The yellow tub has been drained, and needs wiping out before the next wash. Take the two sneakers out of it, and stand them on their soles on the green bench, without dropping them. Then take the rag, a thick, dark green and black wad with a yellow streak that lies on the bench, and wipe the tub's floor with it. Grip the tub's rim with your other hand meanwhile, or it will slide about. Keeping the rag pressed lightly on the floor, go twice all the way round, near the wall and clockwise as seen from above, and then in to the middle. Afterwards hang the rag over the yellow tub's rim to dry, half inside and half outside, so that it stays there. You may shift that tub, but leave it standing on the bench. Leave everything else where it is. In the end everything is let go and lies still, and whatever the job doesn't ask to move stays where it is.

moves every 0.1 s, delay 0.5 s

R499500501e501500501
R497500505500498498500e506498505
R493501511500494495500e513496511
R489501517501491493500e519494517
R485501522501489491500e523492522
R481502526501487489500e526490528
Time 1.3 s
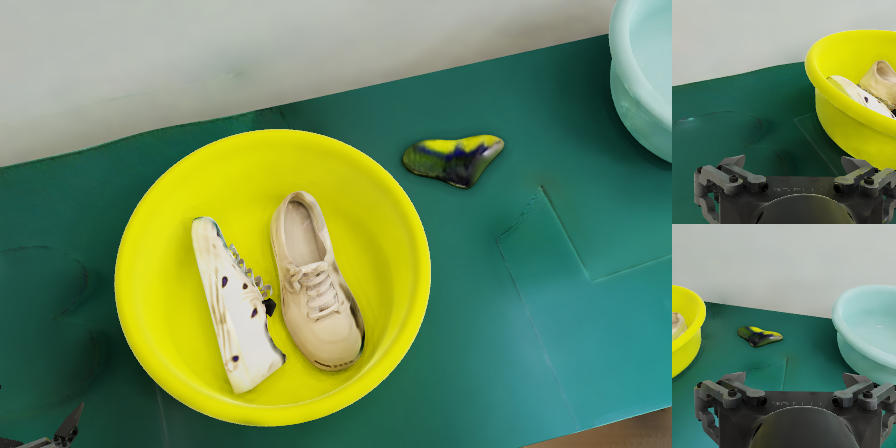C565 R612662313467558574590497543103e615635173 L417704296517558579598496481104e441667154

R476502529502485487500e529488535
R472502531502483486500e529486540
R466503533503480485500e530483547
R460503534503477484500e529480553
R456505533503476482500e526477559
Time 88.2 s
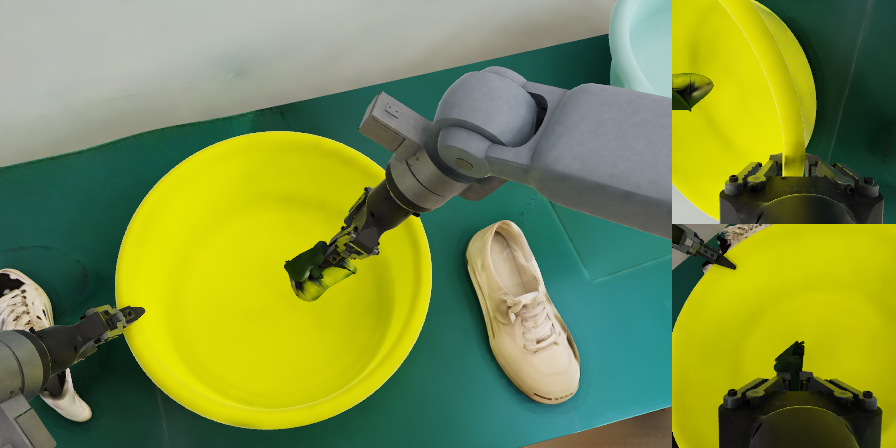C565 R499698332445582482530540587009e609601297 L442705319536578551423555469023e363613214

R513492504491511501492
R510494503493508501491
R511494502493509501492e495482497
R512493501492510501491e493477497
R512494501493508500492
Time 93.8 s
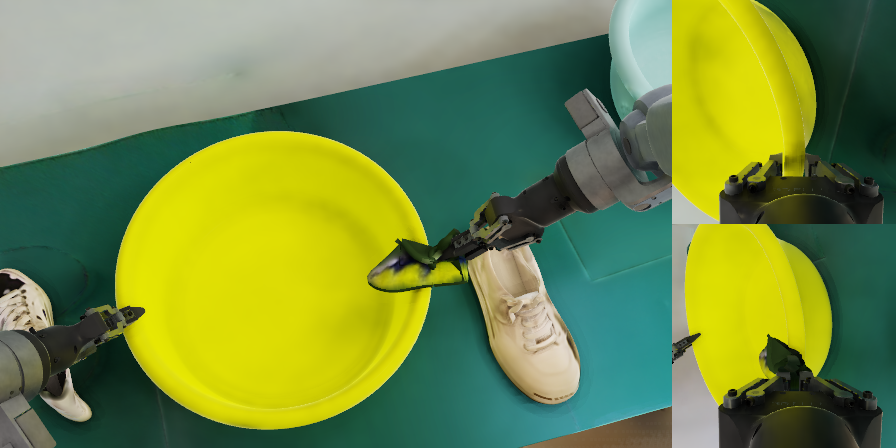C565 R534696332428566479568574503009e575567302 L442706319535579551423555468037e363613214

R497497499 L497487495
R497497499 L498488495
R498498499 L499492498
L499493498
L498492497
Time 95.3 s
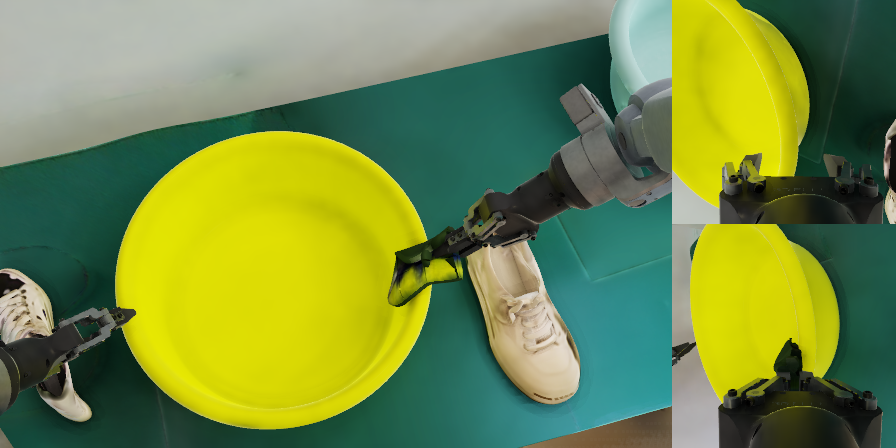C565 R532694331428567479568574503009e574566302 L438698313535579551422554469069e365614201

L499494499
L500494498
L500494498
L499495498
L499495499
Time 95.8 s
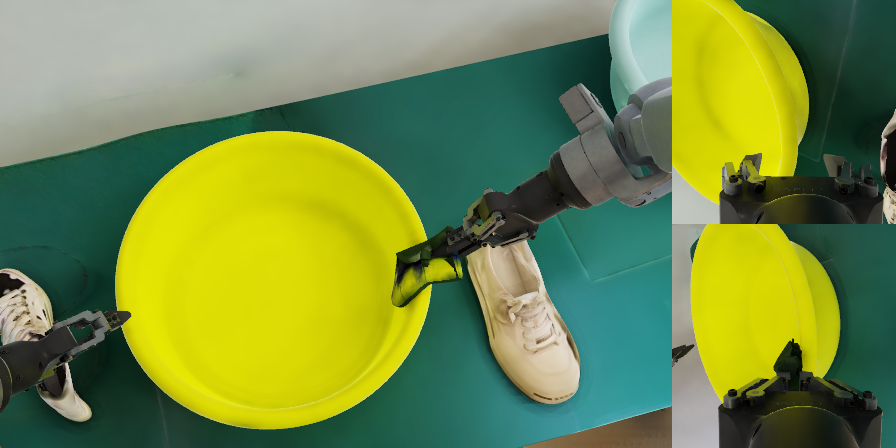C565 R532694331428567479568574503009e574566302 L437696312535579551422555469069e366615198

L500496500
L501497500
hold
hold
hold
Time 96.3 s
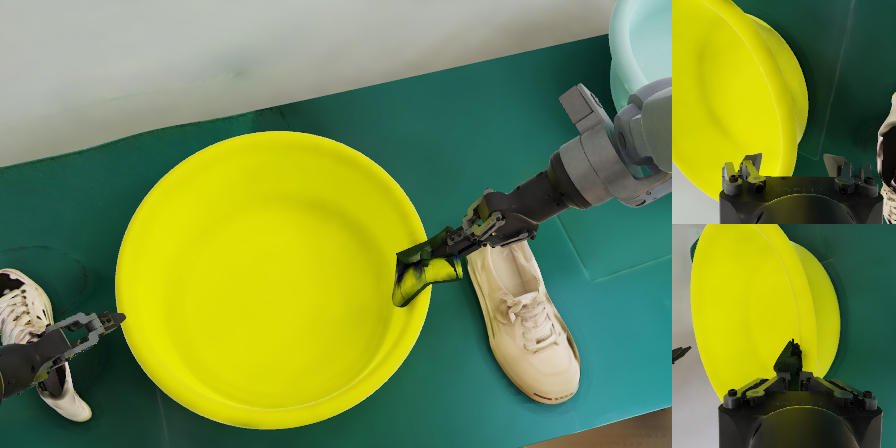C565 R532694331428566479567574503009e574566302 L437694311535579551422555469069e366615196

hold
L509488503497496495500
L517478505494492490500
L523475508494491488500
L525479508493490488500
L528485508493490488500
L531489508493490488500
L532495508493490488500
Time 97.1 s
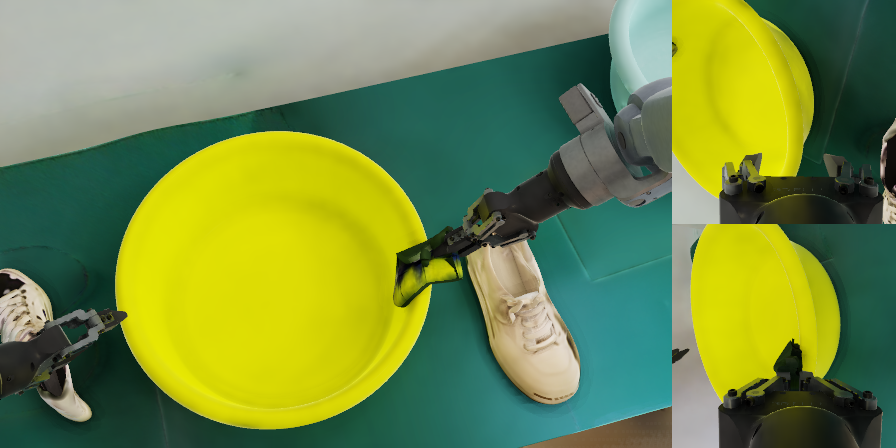C565 R532694331428566479568574503009e574566302 L440689312538578549429559461069e366615198

L533498507493490488500
L533501506492490488500
L534501506492491488500
L532501506492491489500
L531501507492490489500
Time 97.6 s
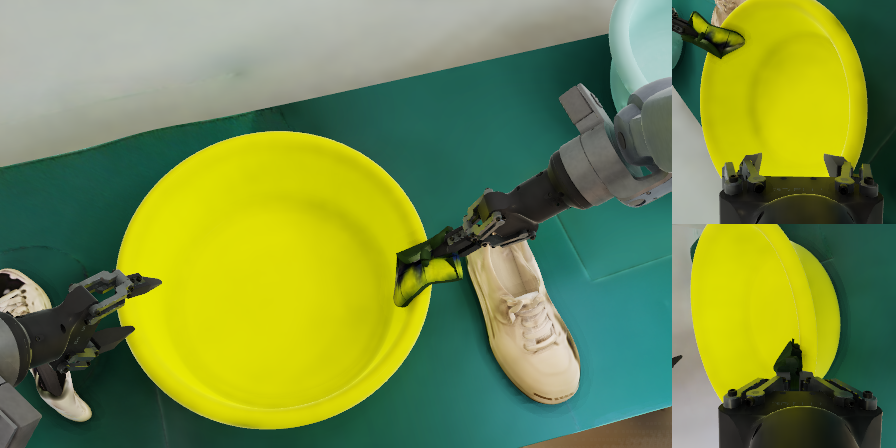C565 R532694331428566479568574503009e574566302 L455682316547574548454567442069e363614210

L531501507492490489500
L531502507492490489500
L531502508493490489500
L531501508493490489500
L531503508493491489500
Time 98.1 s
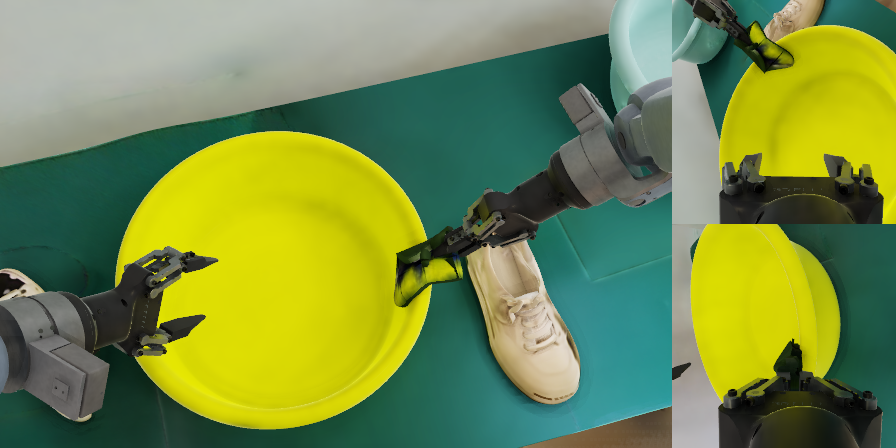C565 R532694331428566479568574503009e574566302 L473681320555569547481565426069e363612228

L532504509493491489500
L531506509493491490500e514503538
L531506509494492491500e516503538
L530508509494493492500
L530510509494493492500
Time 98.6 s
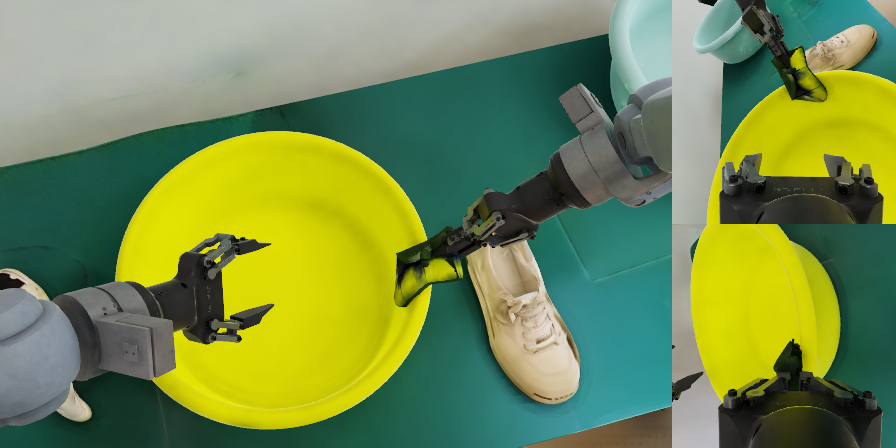C565 R532694331428566479568574503009e574566302 L489681324561563549509556417069e366612246

L517506507497496496500
L515506505498497496500e513496521
L517506507497495495500e516495525
L517509506497496497500
L509506505498498498500
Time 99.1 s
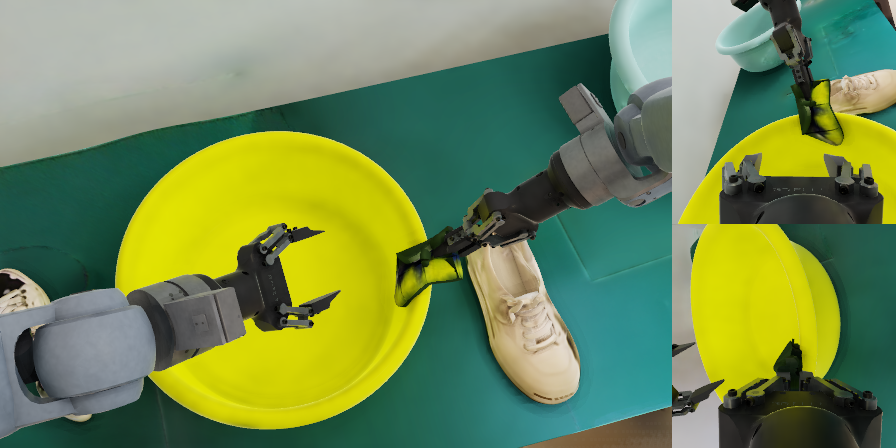C565 R532694331428566479568574503009e574566302 L507684329564557551531542415069e374615265

L508505504499499498500
L509505504499498498500e511495513
L509505503498498498500e512493515
L506504503
L504504504500498499500
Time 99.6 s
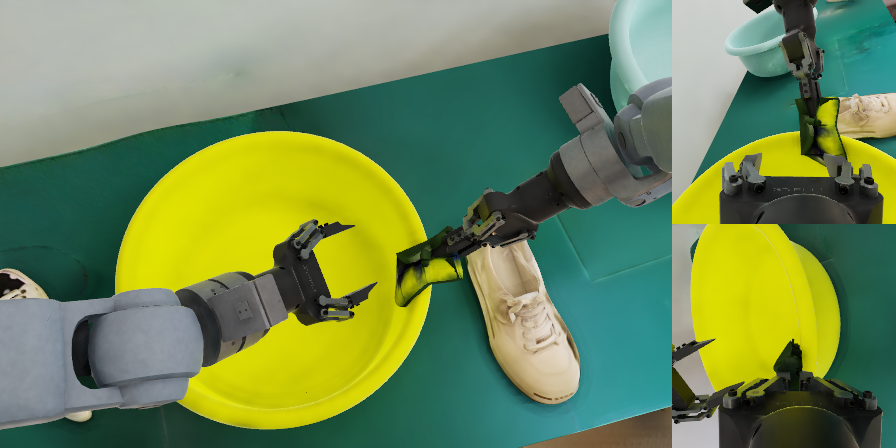C565 R532694331428566479568574503009e574566302 L514686332565555552538536415069e380616275

L504504503
L504504502499499499500e507497507
L505503503e507495508
L504504503499499500500
L501503502
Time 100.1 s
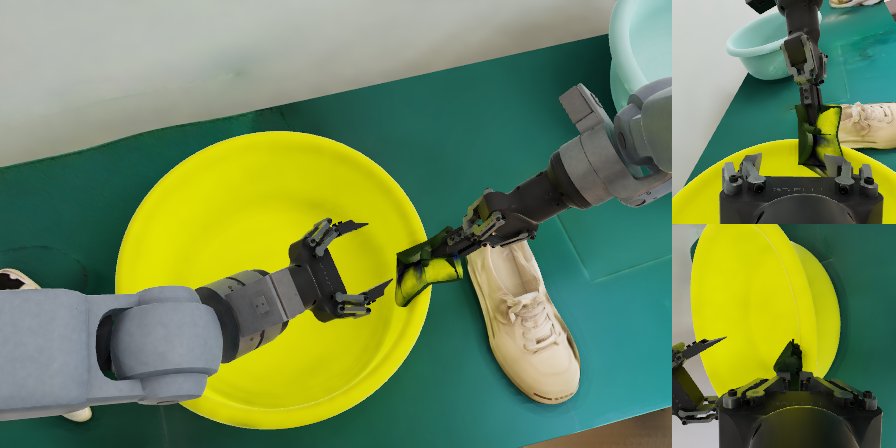C565 R532694331428566479568574503009e574566302 L518687333565553554541534416069e383616279

hold
hold
hold
L507506506
L514511511
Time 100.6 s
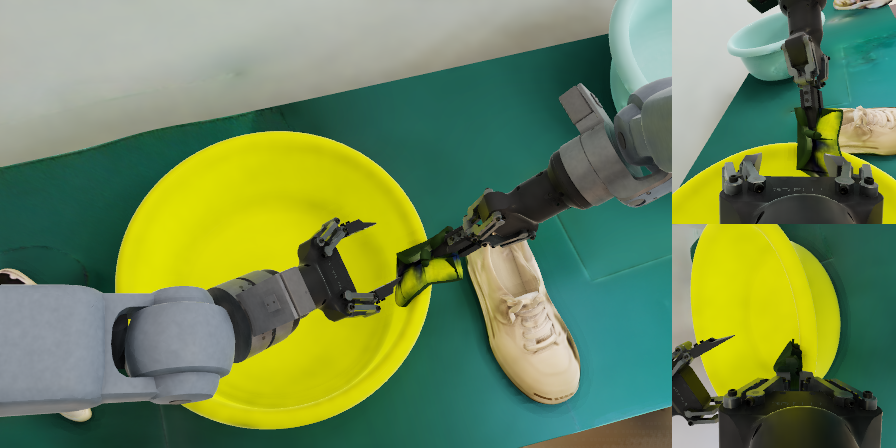C565 R532694331428566479568574503009e574566302 L520688333566553553543532415069e386616282

L513512512
L508510512
L504506512e510494509
L502502512e507490507
L498500513
L496500512
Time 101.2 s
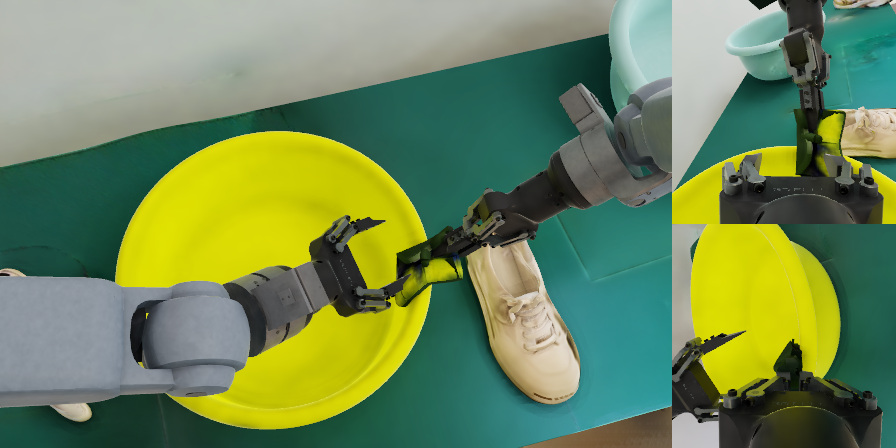C565 R532694331428566479567574503009e574566302 L524692337565553553543532415069e390617286

L495498512
L494496512
L495495513
L495496515
L495496516
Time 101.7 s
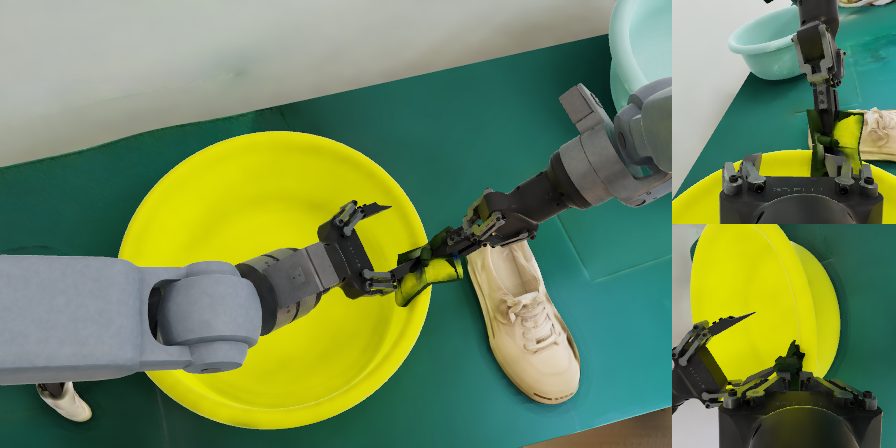C565 R532694331428567479568574503009e574566302 L524692342566553553543532415069e392615288

L494495516
L488492509
L482489504
L482489499
L487492495
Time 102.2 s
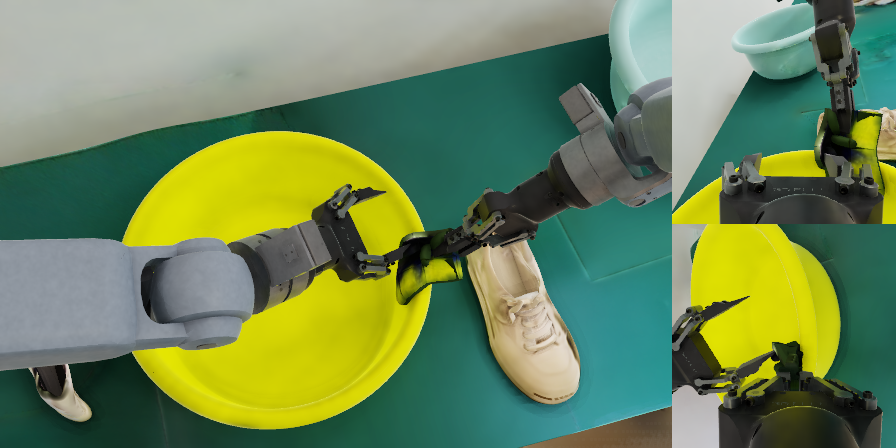C565 R532694332428566479567574503009e574566302 L522691348566554553543532415070e391613286

L490494494
L491496495
L493498496
L494498496
L495498496
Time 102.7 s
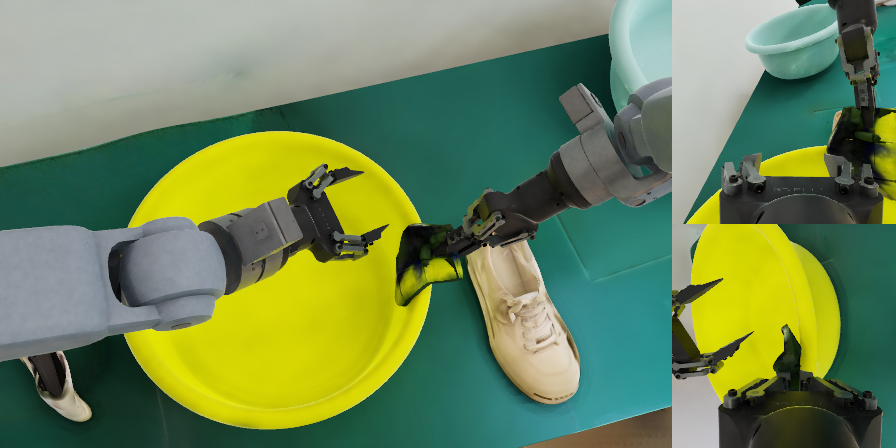C565 R532694332428566479568574503009e574566302 L515686350565553554544532416070e386610282

L495499497
L495499497
L495499497
L497500498
L499501498
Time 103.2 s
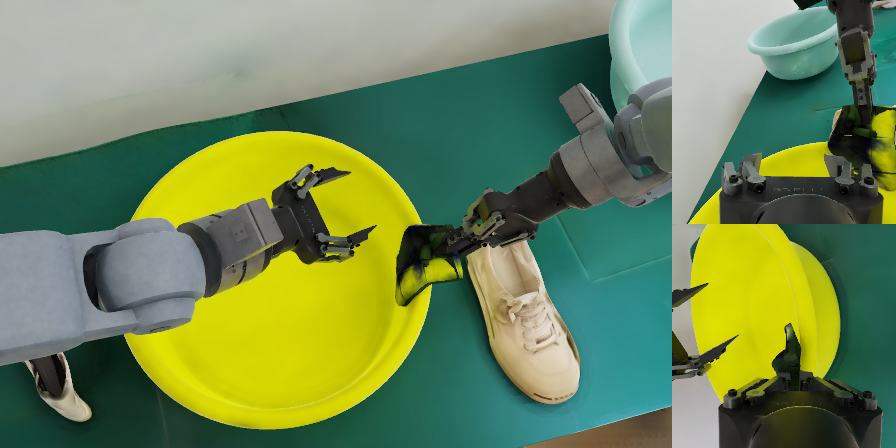C565 R532694332428567479568574503009e574566302 L512684348565553554544532416070e383609279

L499502498
L499502498
L499502499
hold
hold
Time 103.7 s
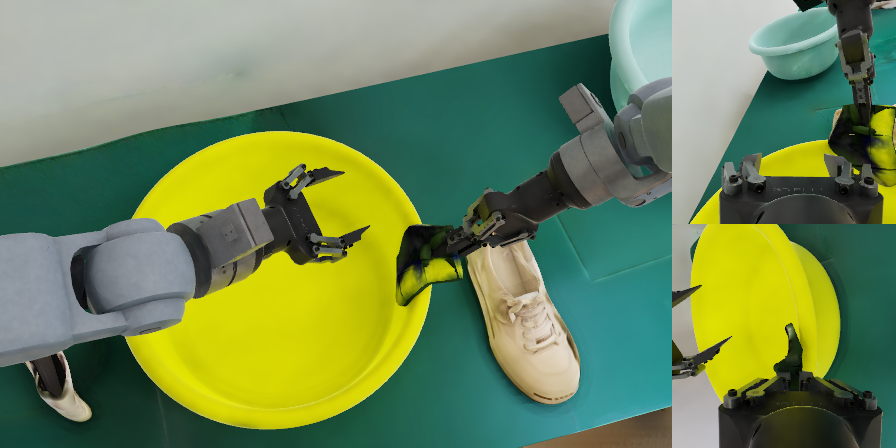C565 R532694332428567479568574503009e574566302 L510683348565553554543532416070e382608277

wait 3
R501501500
R503502500
R505503500500501500492
R505503501
R506503501
R505503501
R506504501e497503503
R506504501e496504503
R504505501
R502505502
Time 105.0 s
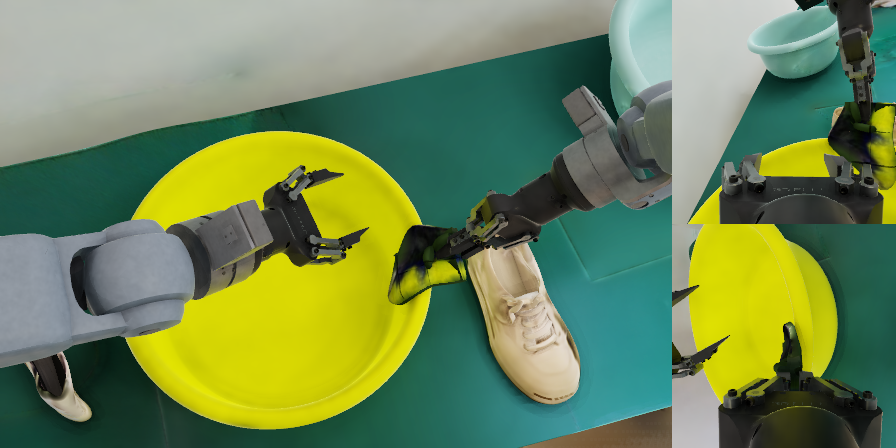C565 R533695331428566479568574503009e575566302 L510683348565553554543532416070e382608277

R501505502
R501503502
hold
hold
hold
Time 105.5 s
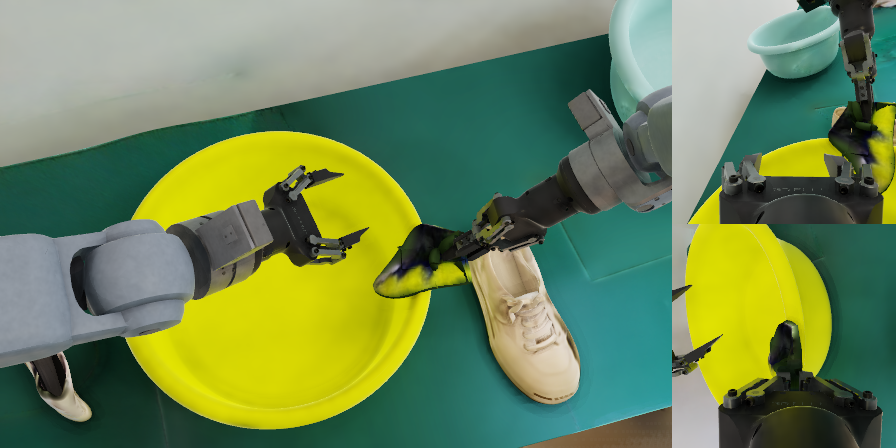C565 R535696331428566479568574502009e574568303 L510683348565553554543532416070e382608277

hold
hold
hold
hold
hold
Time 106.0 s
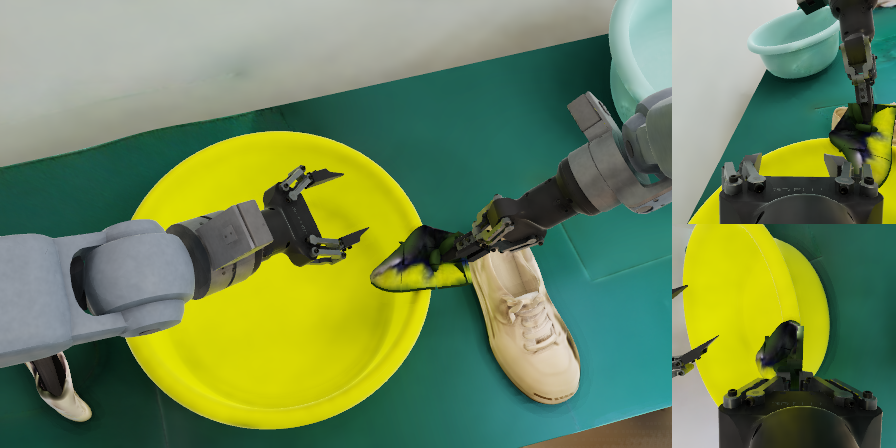C565 R535697331428567479568574503009e574568303 L510683348565553554543532416070e382608277

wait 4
R500501500
R500503501
R501503501500500499535
R501501501500500499535
R502499500500499500529
R504499500500499500511
R505499500
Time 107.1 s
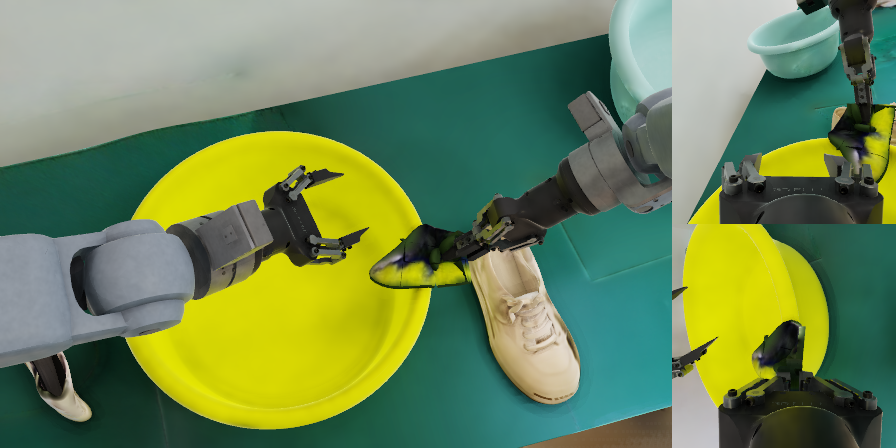C565 R535698332428567479568574502011e574569303 L510683348565553554543532416070e382608277

R506500499
R504500499
R503500499
R499500499
R496501499
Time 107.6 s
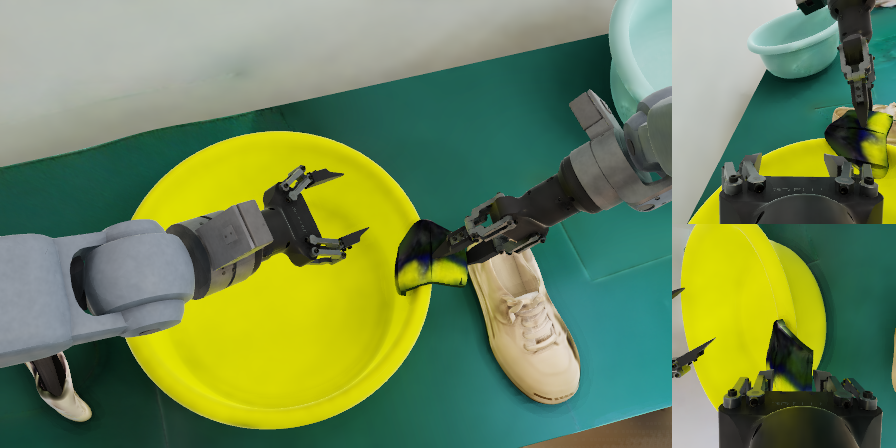C565 R537698332429567479568573503043e575569304 L510683348565553554543532416070e382608277

R493501499
R491502498
R497492497
R504482497
R511472500
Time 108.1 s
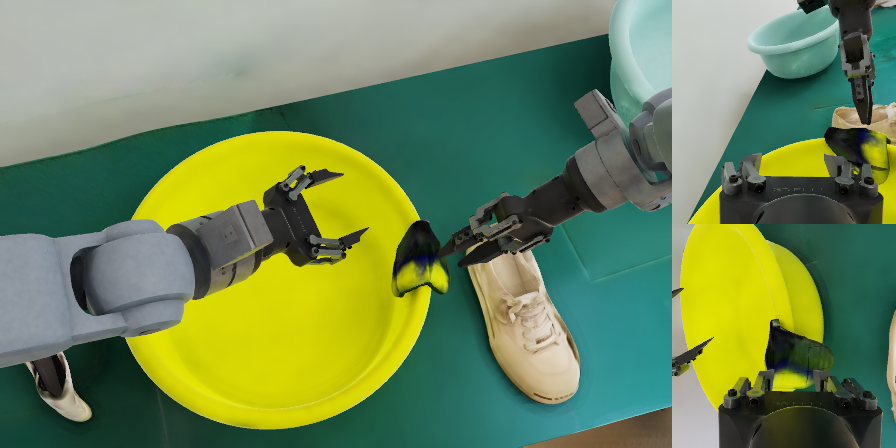C565 R537698333429567480568573503043e575569303 L510683348565553554543532416070e382608277

R515469500
R522465500
R528462500
R519477502e502489491
R507492503e496497499
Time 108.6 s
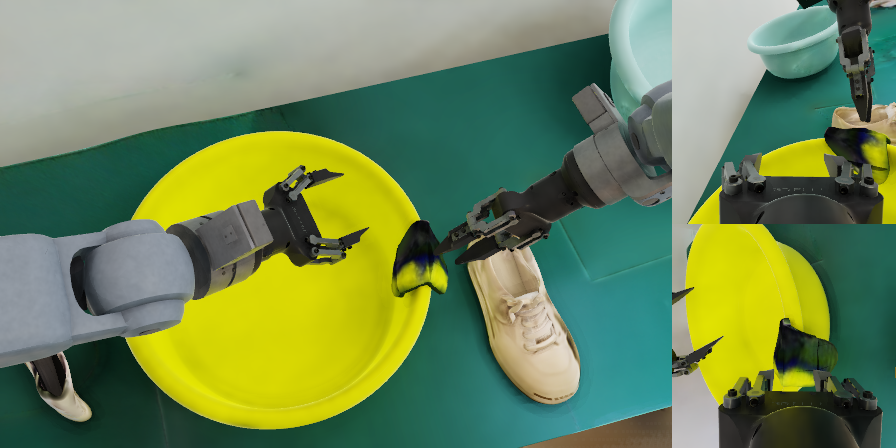C565 R538690332429567479568573503043e575564300 L510683348565553554543532416070e382608277

hold
hold
hold
hold
hold
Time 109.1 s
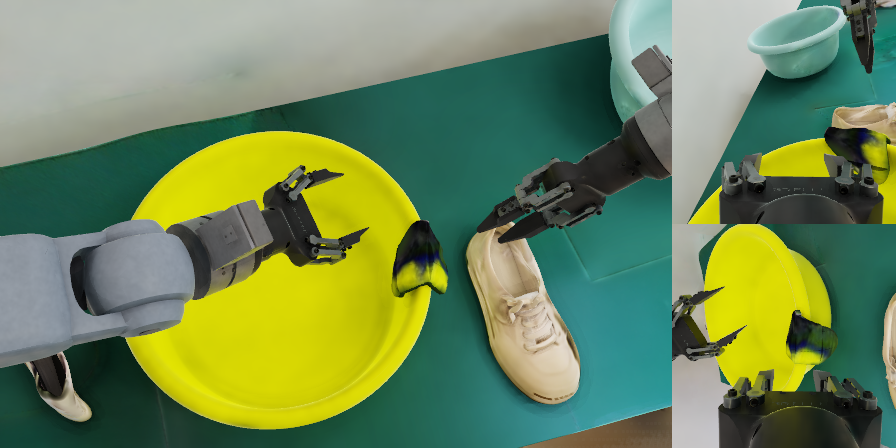C565 R546679333429567479568573503043e578558295 L510683348565553554543532416070e382608277

hold
hold
hold
hold
hold
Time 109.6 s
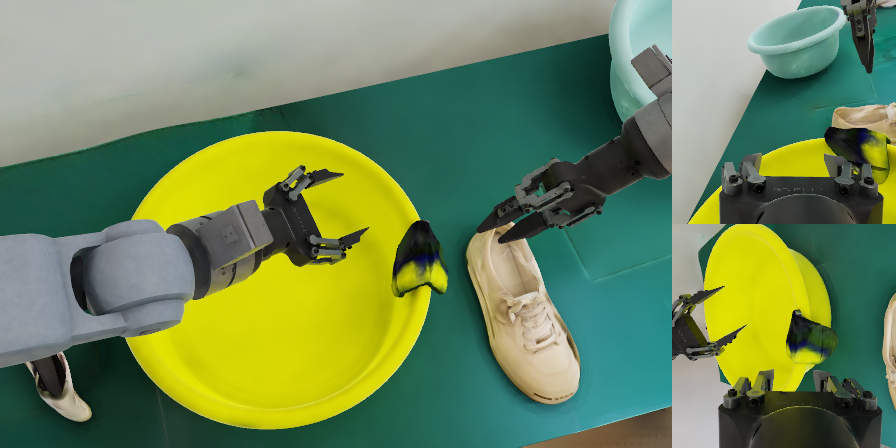C565 R546679333429567479568573503043e577558295 L510683348565553554543532416070e382608277

hold
hold
hold
hold
hold
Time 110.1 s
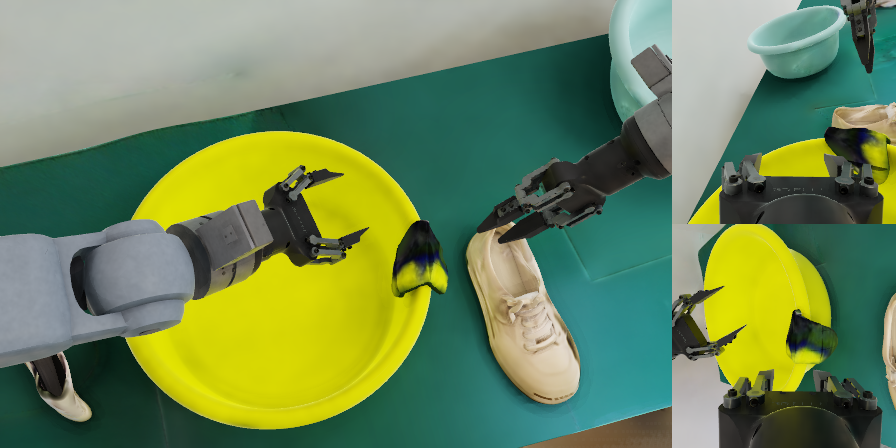C565 R546679333429567479568573503043e577558295 L510683348565553554543532416070e382608277

done
